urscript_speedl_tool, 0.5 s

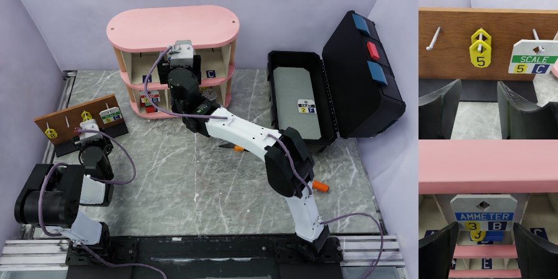R -76 655 665, -10 -2 100, 100 1 10, 64. L -363 838 530, -42 3 91, 91 0 42, 41. Camera 961, 2 85 52, 100 -2 0

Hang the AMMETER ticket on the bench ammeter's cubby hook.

speedl(in_tool([-0.003, 0.002, 0.000, 0.00, -0.01, 0.00]), a=5) # right
rq_move(188) # right
speedl(in_tool([0.000, 0.000, 0.000, 0.00, 0.00, 0.00]), a=5) # left
rq_move(133) # left
